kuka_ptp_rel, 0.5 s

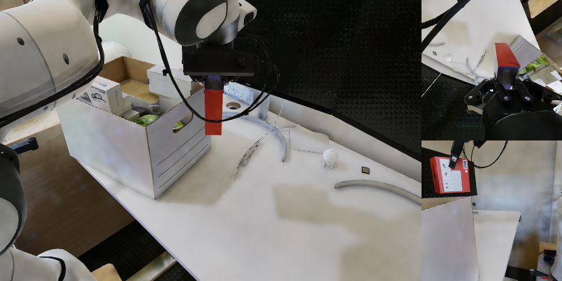R joints 9 -26 7 -114 18 107 -38, 449 211 368, 22 31 -92, -80 60 1, 34. Camera 18 -353 734, 48 64 -59, 80 -60 0

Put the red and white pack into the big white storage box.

PTP_REL {A1 7.59, A2 11.80, A3 5.66, A4 15.41, A5 1.60, A6 -5.94, A7 -8.48}
GRIP(0.3)
